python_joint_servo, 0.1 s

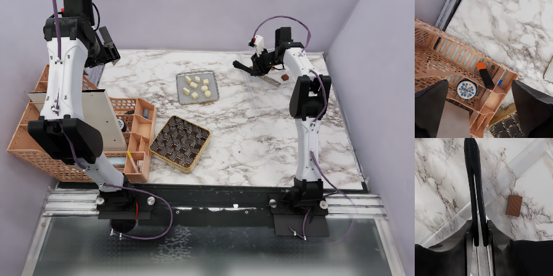R joints 4 146 133 -43 -38 -45, 592 -184 59, 40 64 -66, 86 -51 2, 16. L joints 4 94 110 -68 -16 -20, 373 377 293, 55 33 -77, 52 -86 0, 86. Camera -189 15 839, 48 1 -88, 2 -100 0
right.servo_j([0.073, 2.557, 2.322, -0.748, -0.658, -0.785])
right.gripper.move(0.016)
left.servo_j([0.074, 1.648, 1.917, -1.187, -0.279, -0.352])
left.gripper.move(0.086)

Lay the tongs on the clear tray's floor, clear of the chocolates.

right.servo_j([0.074, 2.534, 2.318, -0.745, -0.652, -0.776])
right.gripper.move(0.015)
